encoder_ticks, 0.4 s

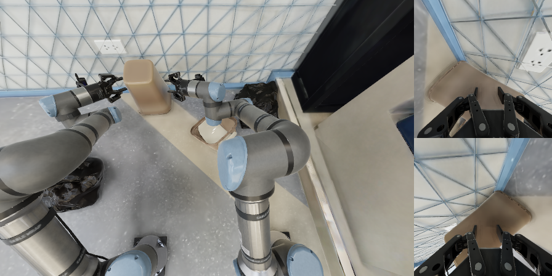R joints 102 -42 82 -187 -49 88, 758 207 176, 48 78 -41, -52 -13 -84, 52. L joints 108 -44 87 -185 -145 -69, 764 431 187, 69 -64 -35, 38 -9 92, 53. Camera 179 39 823, 40 -3 -92, -3 -100 2
3206,1573,2981,-81,1496,3055,52,3280,1548,3035,-58,395,1267,53

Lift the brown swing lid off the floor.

3104,1444,3109,176,1633,2671,53,3288,1334,3150,166,431,1478,53
